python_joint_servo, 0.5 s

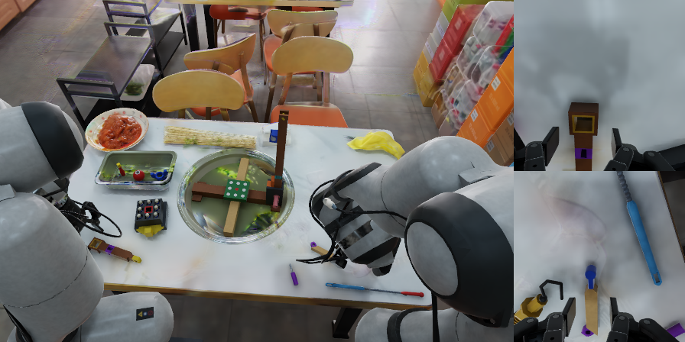R joints -19 -3 39 -167 73 168 66, 325 -198 43, 12 22 -97, -90 45 -1, 41. L joints 16 11 25 -144 -22 138 -16, 315 522 45, -6 -27 -96, 97 -25 1, 62. Camera -120 -2 952, 63 5 -78, 8 -100 0
right.servo_j([-0.333, -0.060, 0.688, -2.916, 1.268, 2.927, 1.150])
right.gripper.move(0.041)
left.servo_j([0.278, 0.186, 0.431, -2.515, -0.377, 2.410, -0.287])
left.gripper.move(0.062)

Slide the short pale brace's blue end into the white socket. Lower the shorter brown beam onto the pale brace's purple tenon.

right.servo_j([-0.335, 0.100, 0.688, -2.842, 1.384, 3.017, 1.008])
right.gripper.move(0.042)
left.servo_j([0.287, 0.262, 0.405, -2.515, -0.430, 2.483, -0.246])
